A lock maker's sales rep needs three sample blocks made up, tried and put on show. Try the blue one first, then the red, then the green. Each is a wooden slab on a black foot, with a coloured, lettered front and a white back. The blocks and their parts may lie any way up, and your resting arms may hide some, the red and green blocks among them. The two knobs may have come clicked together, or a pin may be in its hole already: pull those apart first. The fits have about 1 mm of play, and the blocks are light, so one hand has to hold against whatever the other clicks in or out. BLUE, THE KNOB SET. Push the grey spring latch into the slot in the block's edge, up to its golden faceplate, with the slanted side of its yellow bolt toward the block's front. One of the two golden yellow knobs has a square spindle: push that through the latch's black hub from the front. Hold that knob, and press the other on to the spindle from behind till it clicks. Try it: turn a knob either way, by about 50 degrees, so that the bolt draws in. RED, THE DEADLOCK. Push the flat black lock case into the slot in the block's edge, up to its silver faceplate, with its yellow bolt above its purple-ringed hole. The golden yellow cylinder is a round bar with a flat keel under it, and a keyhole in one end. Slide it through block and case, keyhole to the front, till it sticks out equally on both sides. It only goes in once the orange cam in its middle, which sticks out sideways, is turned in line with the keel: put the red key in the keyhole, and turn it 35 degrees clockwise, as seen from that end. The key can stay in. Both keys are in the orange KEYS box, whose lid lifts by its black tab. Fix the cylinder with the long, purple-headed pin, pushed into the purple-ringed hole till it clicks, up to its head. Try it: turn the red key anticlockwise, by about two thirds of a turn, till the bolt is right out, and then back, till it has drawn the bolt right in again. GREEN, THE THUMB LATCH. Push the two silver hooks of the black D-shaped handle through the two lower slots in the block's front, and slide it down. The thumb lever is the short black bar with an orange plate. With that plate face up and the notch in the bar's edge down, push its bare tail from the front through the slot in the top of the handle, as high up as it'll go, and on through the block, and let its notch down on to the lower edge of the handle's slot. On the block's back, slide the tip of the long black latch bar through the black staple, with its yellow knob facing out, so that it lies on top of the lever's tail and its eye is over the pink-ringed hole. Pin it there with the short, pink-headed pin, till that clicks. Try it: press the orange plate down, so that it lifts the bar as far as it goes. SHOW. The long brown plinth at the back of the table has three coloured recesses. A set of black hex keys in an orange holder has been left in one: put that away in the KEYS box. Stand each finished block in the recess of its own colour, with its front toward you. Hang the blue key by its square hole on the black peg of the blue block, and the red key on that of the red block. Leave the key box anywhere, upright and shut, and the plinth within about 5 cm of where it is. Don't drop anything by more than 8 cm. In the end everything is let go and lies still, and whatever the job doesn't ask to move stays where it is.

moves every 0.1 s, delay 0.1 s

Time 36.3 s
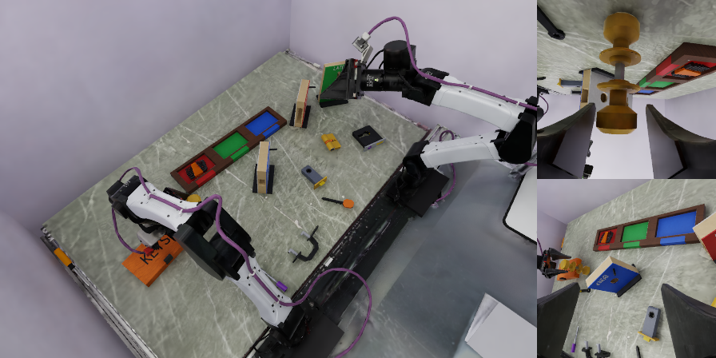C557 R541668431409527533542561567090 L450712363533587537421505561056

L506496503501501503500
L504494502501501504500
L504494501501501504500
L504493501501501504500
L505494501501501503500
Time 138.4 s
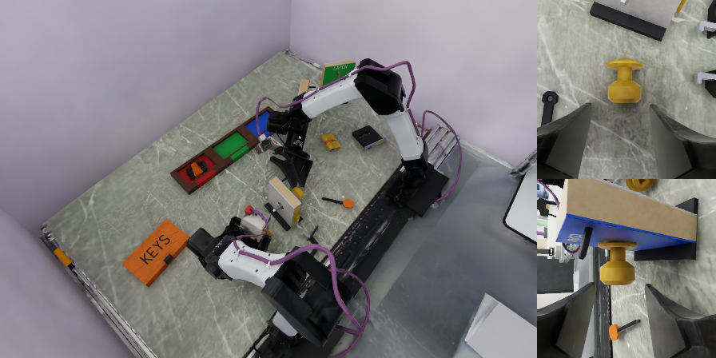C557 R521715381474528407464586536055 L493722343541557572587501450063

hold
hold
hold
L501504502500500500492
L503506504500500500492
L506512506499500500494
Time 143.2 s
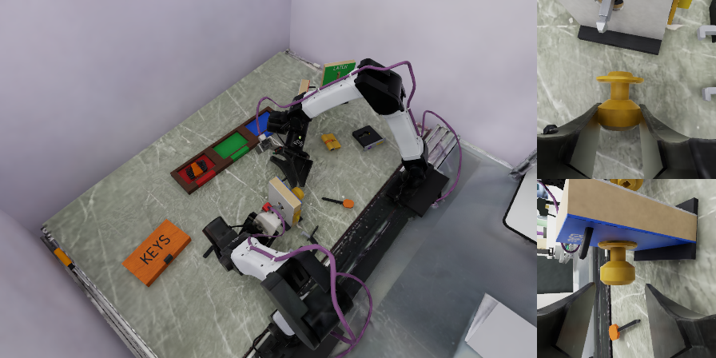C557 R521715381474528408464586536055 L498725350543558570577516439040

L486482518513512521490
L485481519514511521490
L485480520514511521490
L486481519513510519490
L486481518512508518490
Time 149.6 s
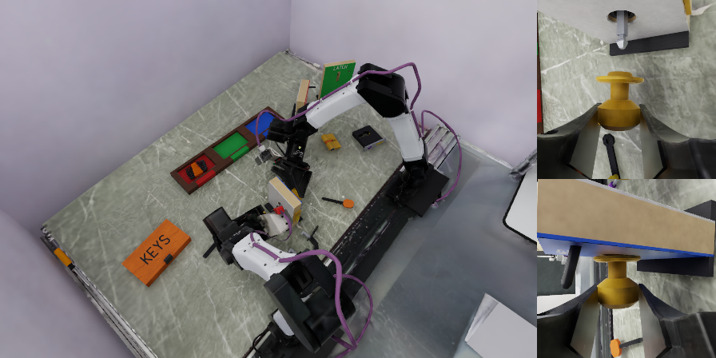C557 R522718374475528407466587535040 L494720357540557572555548432040

L502499500500499501490
L503499501
L506498502500498502490
L506497504500498504490
L504495505501497505490
L501494505501496506490
L500495505500495506490
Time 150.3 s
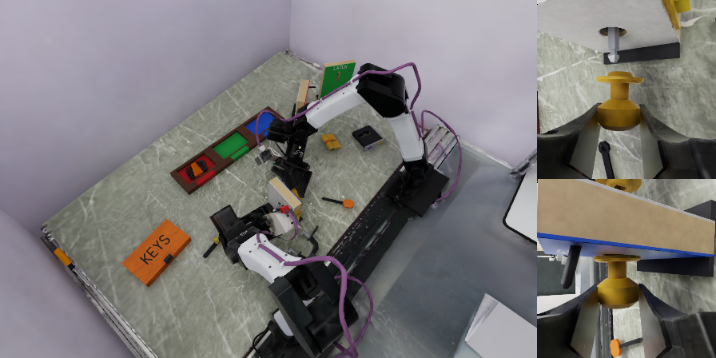C557 R522718374475528407466587535040 L498720357541557571554547431040

L499496504500495505490
L497496504501495505490
L495497503501496504490
L494497503501496504490
L495497503501497503490
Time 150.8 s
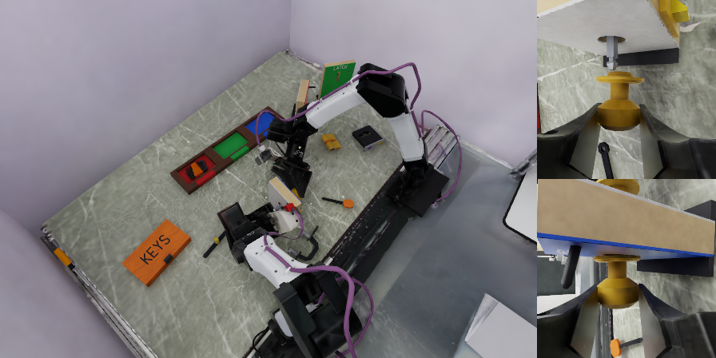C557 R522718374475528407466587535040 L500720357538559571555548431040

L495496503502497503490
L495496503502498503490
L496496503502498503490
L497497502
L498499501
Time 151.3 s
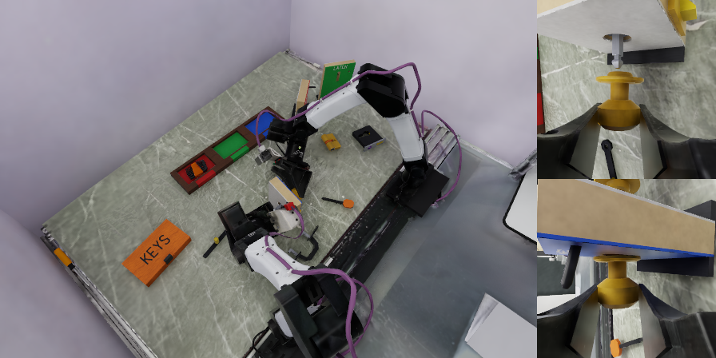C557 R522718374475528407466587535040 L499719358535559572555549433040

hold
hold
hold
hold
L501500500500501500506
hold
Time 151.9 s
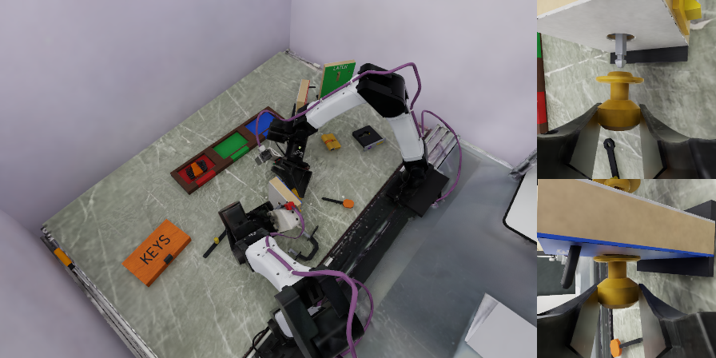C557 R522718374475528407466587535040 L498719358534559573555550433040

L502500500
L503500501
L504500502
L505500503
L505500504
L505500505
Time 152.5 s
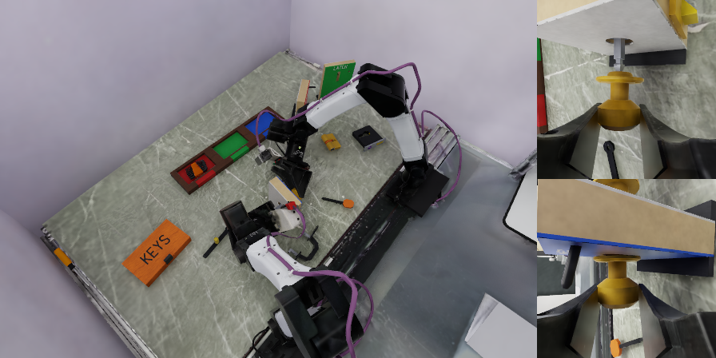C557 R522718374475528407466587535040 L499718359535559573554550433040

L504500504
L503501503
L501501502
hold
hold
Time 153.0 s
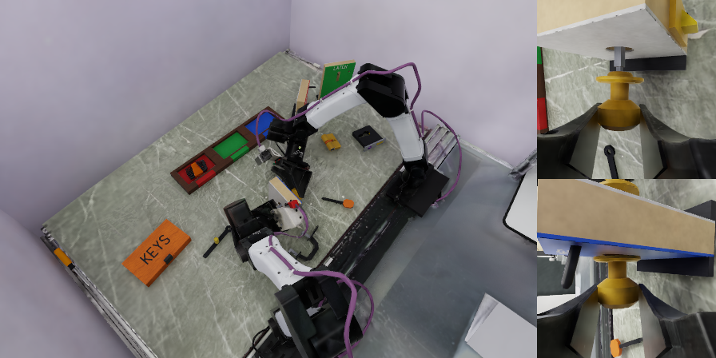C557 R522718374475528407466587535040 L501718360535559573554551433040

hold
L502501502
L503501502
L506501504
L506502505
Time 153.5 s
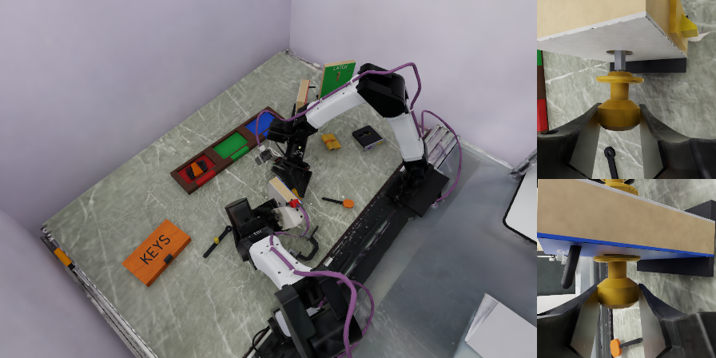C557 R522718374475528407466587535040 L501718360535559573554551433040

L507501505
L507502506
L507502506
L506501505
L504501504
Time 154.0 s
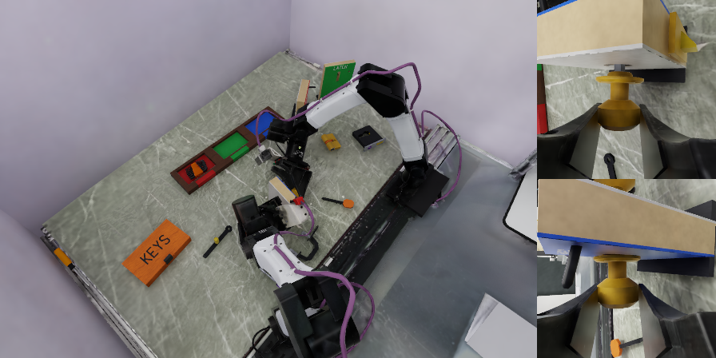C557 R522718374475527407466587535040 L504719362534560573554551433040

L505501504
L505501504
L504501503
L504501503
L504501503
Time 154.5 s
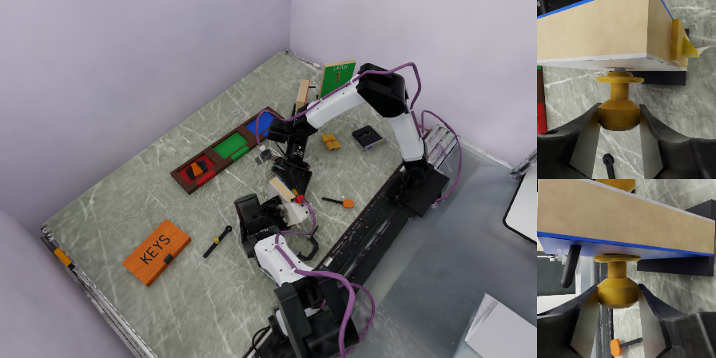C557 R522718374475528407466587535040 L504719363533560573555550434040

L504501502
L503501502
L502500501
hold
hold
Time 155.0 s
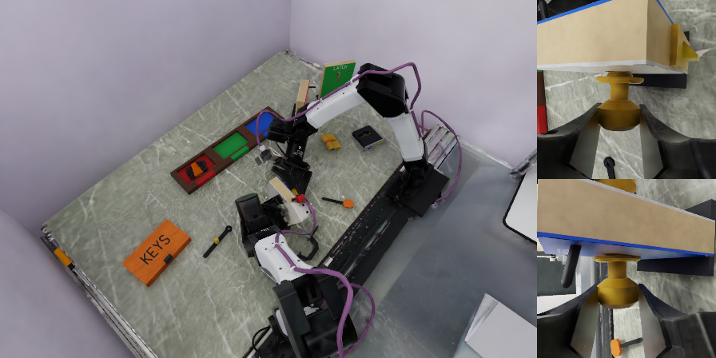C557 R522718374475528407466587535040 L505719363533560573555551433040

R499500499500499501490 L502500500500501499490
R499499499 L502500500
R497498498500499502490 L504499501
R496496498500499503490 L505499502501501499490
R496496497500499504490 L506499502
R495495497500498504490 L507498503501502499490
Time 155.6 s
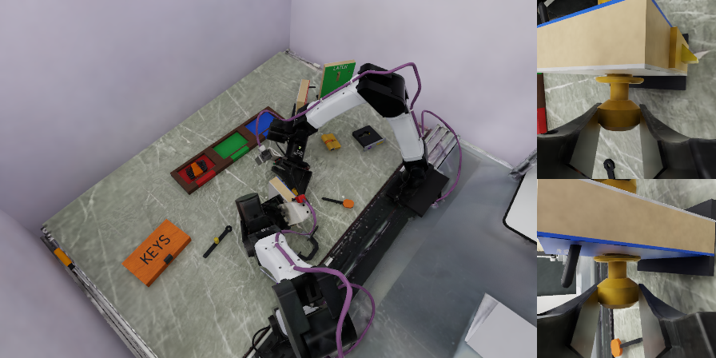C557 R522718374475528407466587535040 L505719364534559573554551433040

R495495497500498504490 L508498503
R495495497500499504490 L509497504
R495495498500499504490 L509497504
R495496498500499504490 L509496505501502499490
R495496498500499504490 L509496505501503499490
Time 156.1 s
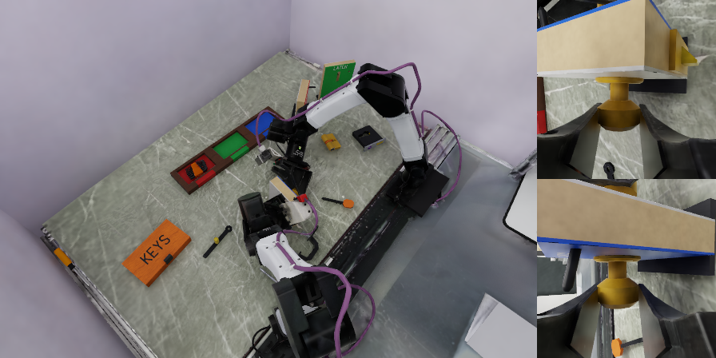C557 R522718374476528407466588535040 L506719364534559573554551433040

R494496498500499504490 L509496505502503499490
R495496498500499504490 L509495504502503499490
R495496498500499504490 L509495504502503499490
R495496498500499504490 L509495504502503498490
R494496498500499504490 L509495504502503498490
R495496498500499504490 L509495504502503498490
R495496498500499504490 L509495504502503498490
R495496498500499504490 L509495504502503499490
R495496498500499504490 L509495504502503499490
R495496498500499504490 L509495504502503499490
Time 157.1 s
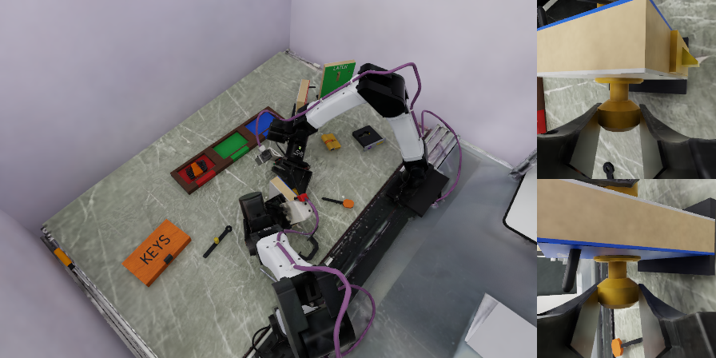C557 R522718374476528407467588535040 L506719365534560573554551433040

R495496498500499504490 L509495504502503498490
R495496498500499504490 L509495504502503498490
R495496498500499504490 L509495504502504498490
R495496498500499504490 L509495504502504498490
R495497500500499504490 L507495503502503498490
R496497501500500503490 L505496503502502498490
R497499502500500502490 L503497502501501499490
R499500502500500500490 L501498501
R500501502 L499500499500500500490
R501501502500501499490 L497501498
R501501502 L496501498499499500490
R501501502 L496502497
R501501502 L496502497
R501501502 L496502497
R501501502 L496502497
R501501502 L496502497
R501501502 L497502498
R502501502 L499502498
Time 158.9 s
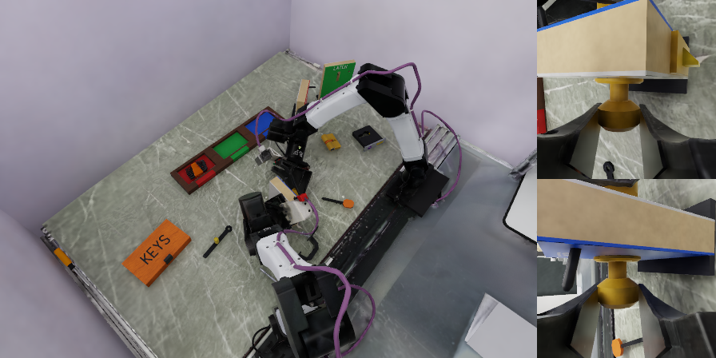C557 R522718374475528407467588535040 L506719365533560573555551433040

R502501502 L499502498
R502501502 L499501498
R502501501 L499501498
R502501501 L499501498
R502501500 L499501498
R502501500 L499501498
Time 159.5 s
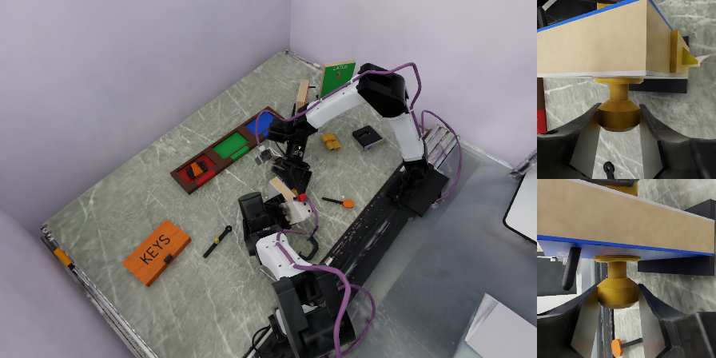C557 R522718374475528407467587535040 L506719365534560573554551433040

R502501500 L499501498
R502501500 L499501498
R502501500 L499501498
R502501500500500499518 L499501498
R502501500500500499518 L499501498
R502501500500500499515
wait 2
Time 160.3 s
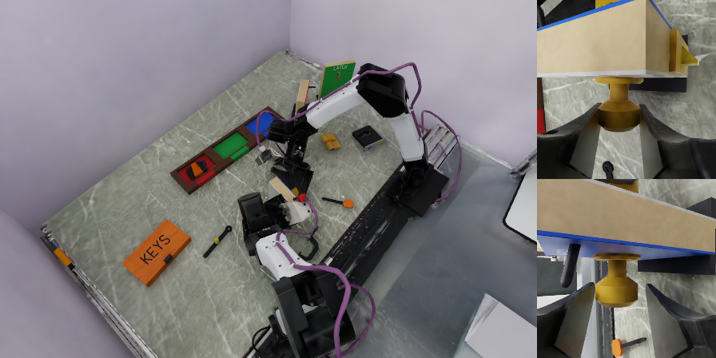C557 R522718374475528407467588535057 L506720364534560573555550433040

hold
hold
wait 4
R500499502
R500499504
R500495513
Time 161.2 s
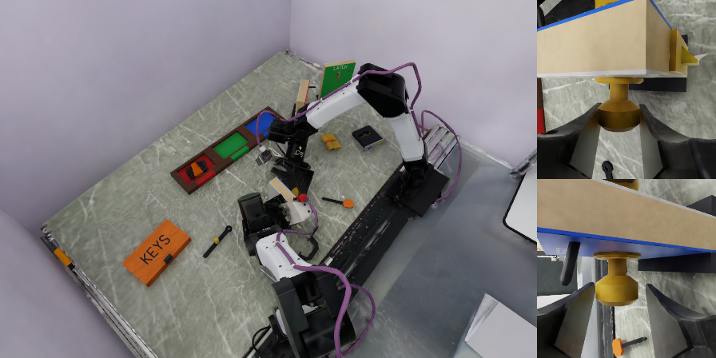C557 R523718374476528407467588535057 L506720364534560572555550433040

R498491521501501501500
R496485531504502502500
R497485533506503502500
R501489528507503500500
R503489528511504499500
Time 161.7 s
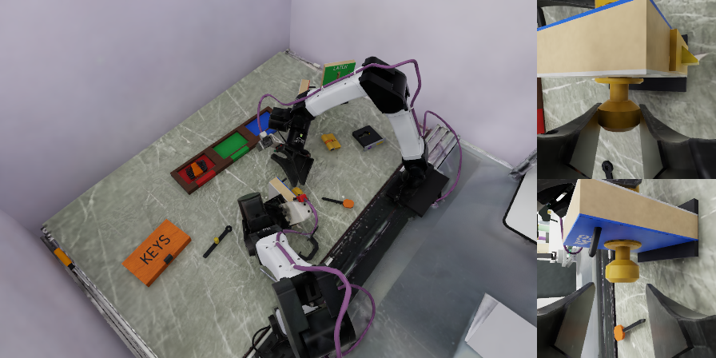C557 R522713383471528408466586537057 L506720364534560572555550433040

R502485530514506501500
R499483528515506502500
R497486525514505503500
R496495515510503500500
R497503509507502498500
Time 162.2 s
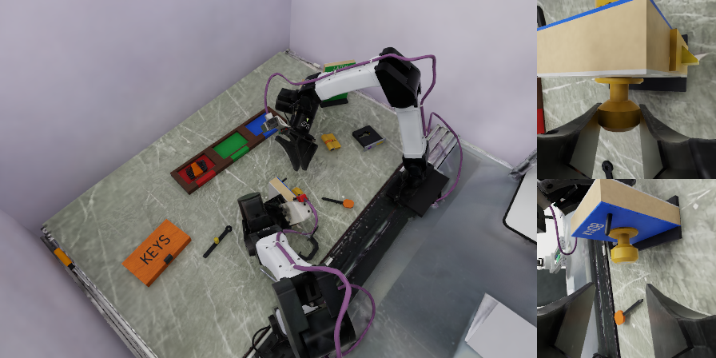C557 R523706391464536414466581548057 L506720364534560572555550433040

R497505506505501497500
R497504505504501497500
R497504505504501497500
R496504505504501498500
R496503504503501498500
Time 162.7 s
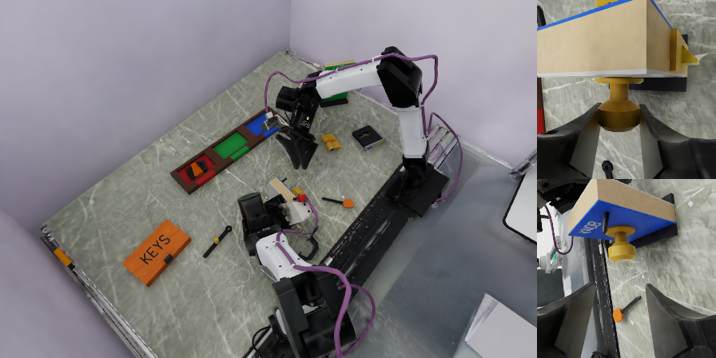C557 R523707392464539415467579551057 L506720364534560572555550433040

R497503503
R498503502
R500503501
R500503500
R500503500
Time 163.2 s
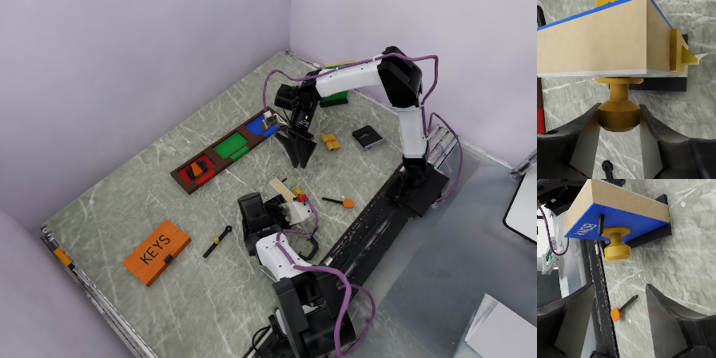C557 R522707393464542417468578553057 L506720364534560572555550433040

R500503499
R500502499
R500502500
R500502500
R500502499
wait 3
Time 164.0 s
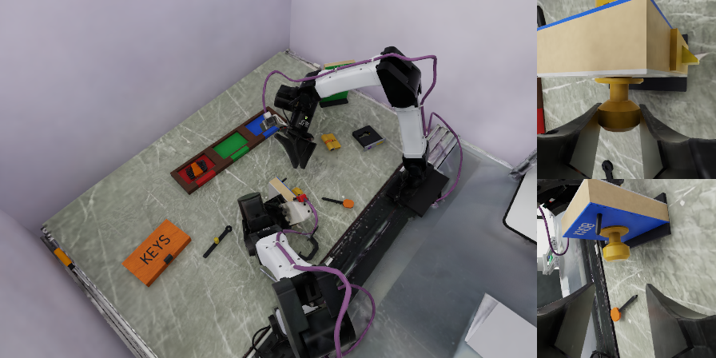C557 R522707393464542417469579553057 L506720364534560572555550433040

hold
L500501500499500499490
L500501500497500498490
L500501499492500494490
L501502499488500490490
L502502499484500486490
L502503498482500483490
L503503497481500481490
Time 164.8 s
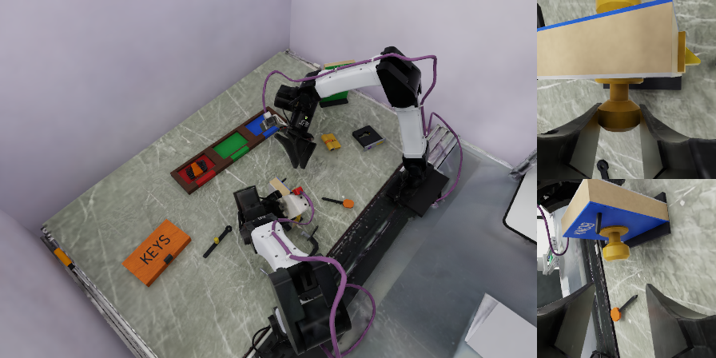C557 R522707393464542417469579553057 L506720364538566564558537427040

L503502497480500481490
L504502496480500481490
L504502496480499481490
L504501496480499480490
L504501496480499480490
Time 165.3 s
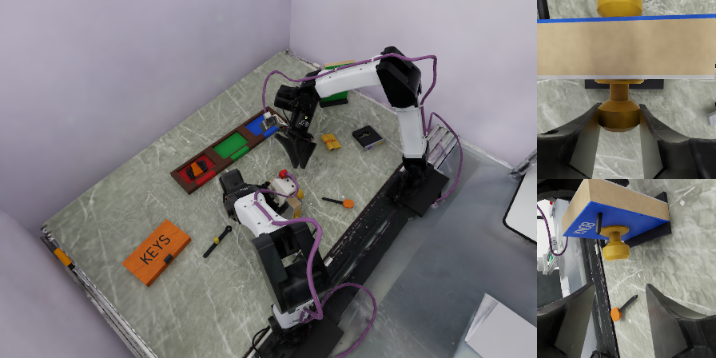C557 R522707393464542417469579553057 L506720363553571546563504422040

L504501496480499480490
L504500496481500481490
L504500496481500481490
L504500496481500481490
L503499497482499481490
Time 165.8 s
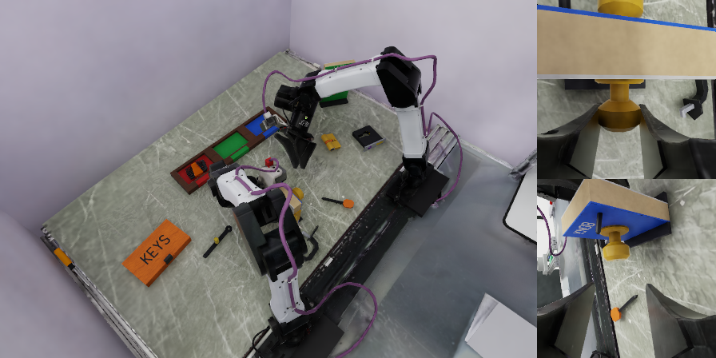C557 R522707393464542417469579553057 L506720363568568527561469427040

L503499497483499482490
L503500498487499485490
L502500498490499488490
L502500499494499492490
L502501499497499495490
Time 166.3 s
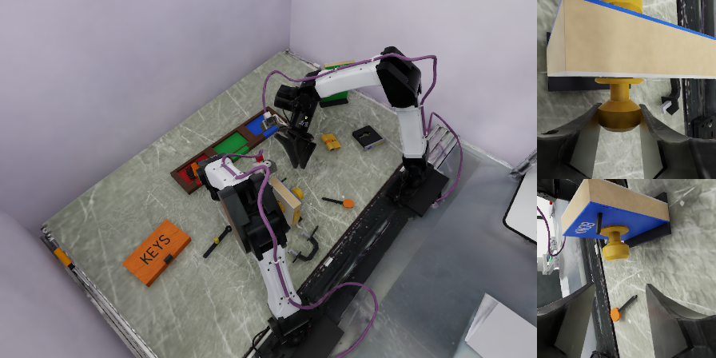C557 R522707393464542417468579553057 L507720362579560515554446435040

L502501499498499496490
L502501499498498496490
L502501499498498496490
L502501499498498496490
L502500499498498497490
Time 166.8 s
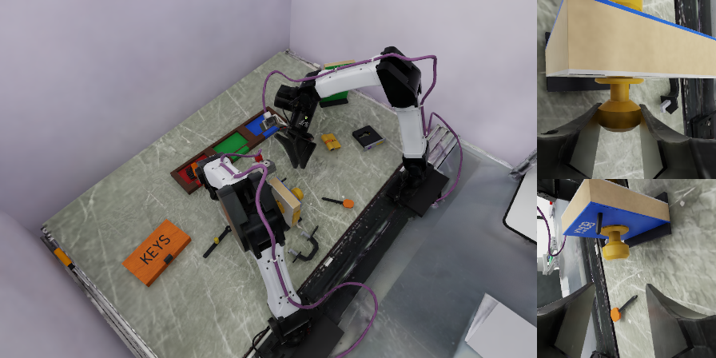C557 R522707393464542417468579553057 L507720362580559515553445435040

L502500500498499498490
L502500500
hold
L502501499
L502501499
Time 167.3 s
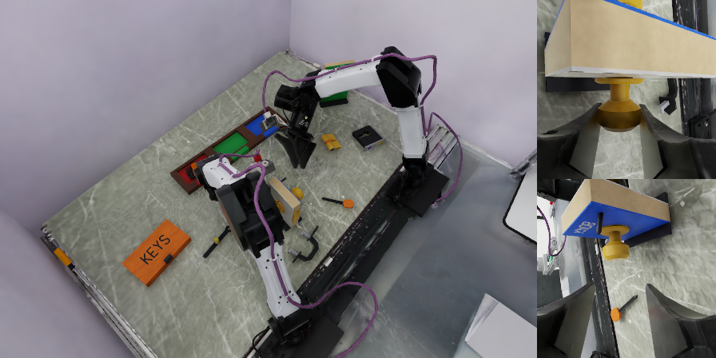C557 R522707393464542417468579553057 L507720362580557515552444436040

hold
L503501500501500501490
L503501500503500503490
L502501500509500507490
L501502501514501511490
L499501502519501516490
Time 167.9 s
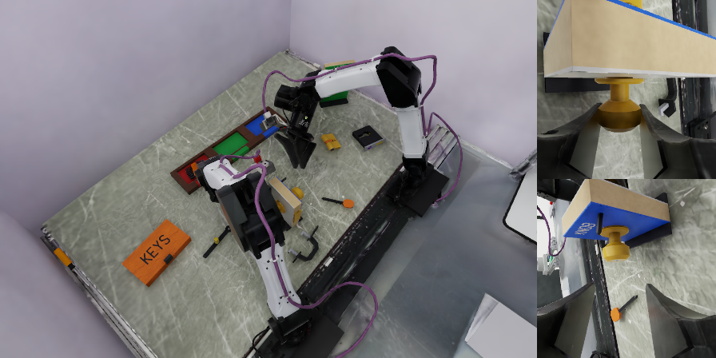C557 R522707393464542417468579553057 L507720362580557517554445436040

L497501504522502519490
L495501506525503523490
L493501509526504524490
L492500511526503525490
L491500512526503525490
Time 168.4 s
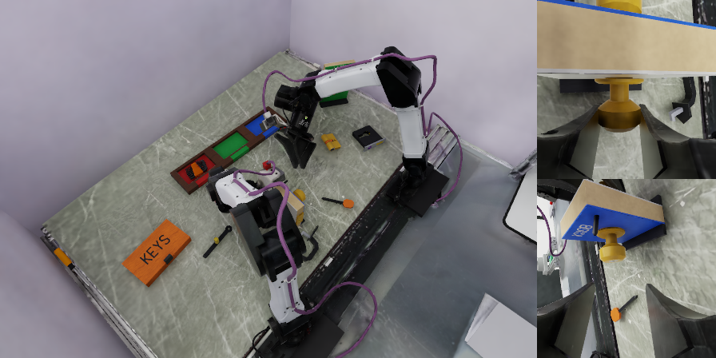C557 R522707393464542417468579553057 L509721360570565531562469428040

L491500512527503525490
L491499512526503525490
L491499512526502524490
L491498512525502524490
L491498512526502524490
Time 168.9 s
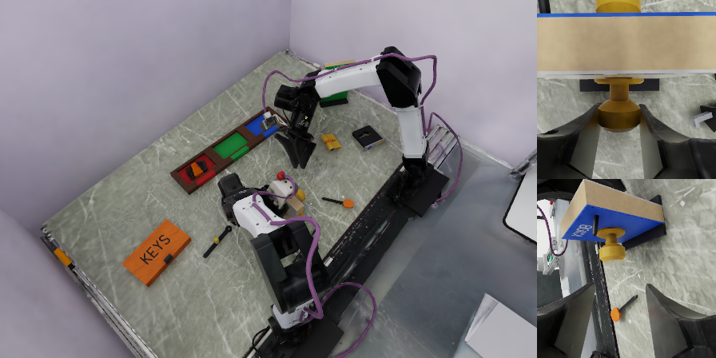C557 R522707393464542417468579553057 L508721361555568549565503424040

L491498511525502524490
L491497511525501524490
L492497511524501523490
L492497510519501520490
L492498509515501516490
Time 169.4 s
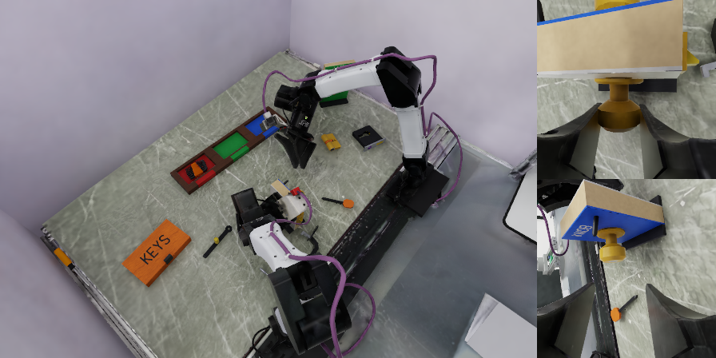C557 R522707393464542417468579553057 L507720362541563566560535428040

L493498508510501512490
L493498507508500510490
L493498506506500510490
L493498505505500509490
L494498505505500509490
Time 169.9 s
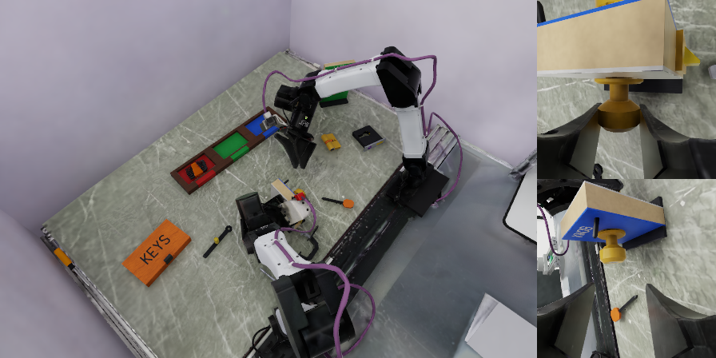C557 R522707393464542417468579553057 L507720363538561570558543431040

L494498505505500508490
L494498505505500508490
L494498504504500508490
L493498504504500508490
L493498504504500508490
L494498504504500508490
L494498504504500508490
L494498504504500507490
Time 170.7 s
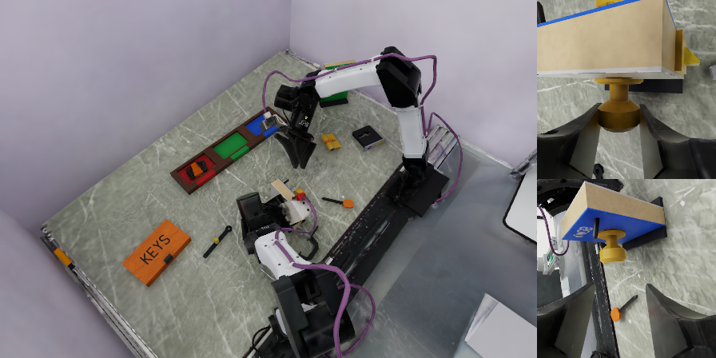C557 R522707393464542417468579553057 L507720363538561570558544431040

L494498504504501507490
L494498504504501506490
L496500502502500503490
L498501499500499500490
L499501499
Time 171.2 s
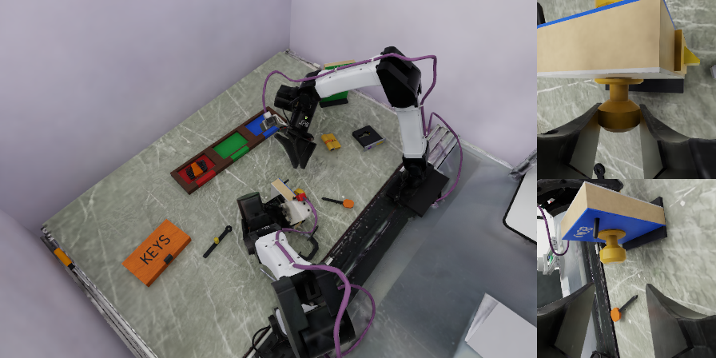C557 R522707393464542417468579553057 L507720363537561570557545431040

L498501499499499500516
L498501499499499500516
L498501499499499500514
L498496502
L498493505504500501500
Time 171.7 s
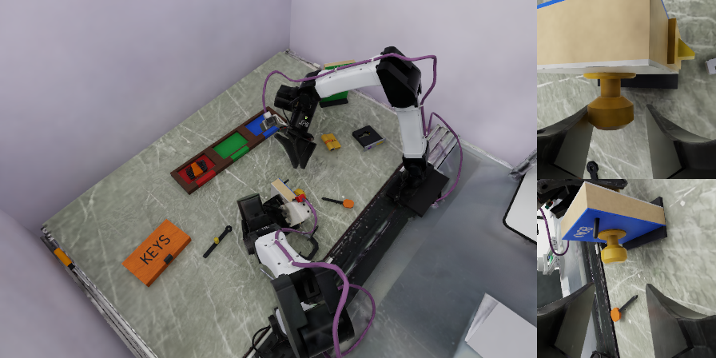C557 R522707393464542417468579553057 L507722361536564568558542430055

L499492505504501500500
L500492505504501500500
L499492505504501500500
L500493505504501500500
L500493505504501500500
L500493504503501500500
L500495503
L500496502
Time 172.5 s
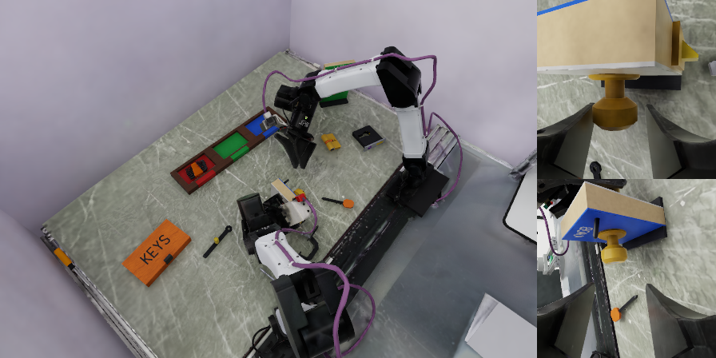C557 R522707393464542417468579553057 L507721362536562569558543431055

L500498502
L500498502
L500498502
L500498501
L500498501
L499498502
L500499501
L500499501
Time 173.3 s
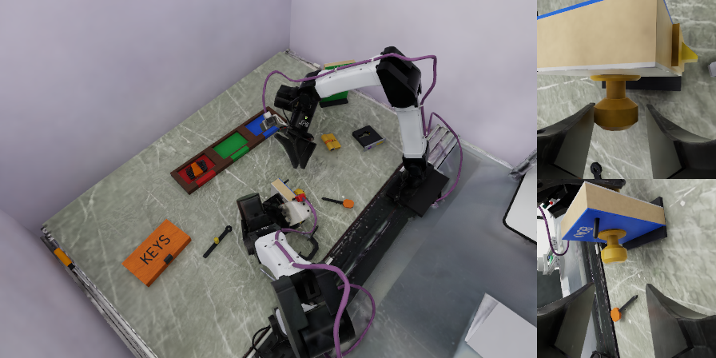C557 R522707393464542417469579553057 L507721362537562570558543431055

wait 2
L500497498
L499495496
L496485488500499500500
L493476480499498500500
L485472476499493498500
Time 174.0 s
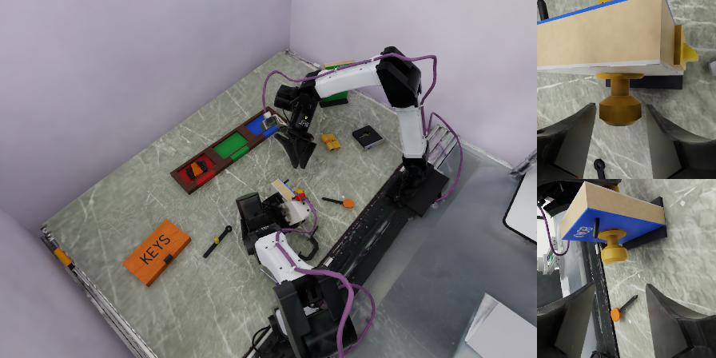C557 R522707393464542417469579553057 L506718361536561571558545432055

L481473475498490495500
L477483477497484491490
L476491480496481489490
L475492482497479487493
L474490484498477487500
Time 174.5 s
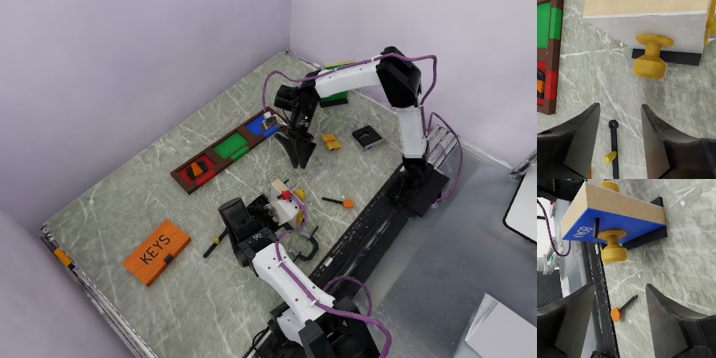C557 R522707393464542417469579553057 L495707355524557578571545445045

L472486484500476487500
L473485484501475487500
L473485482502475486500
L474485481503475486500
L474486481503475486500
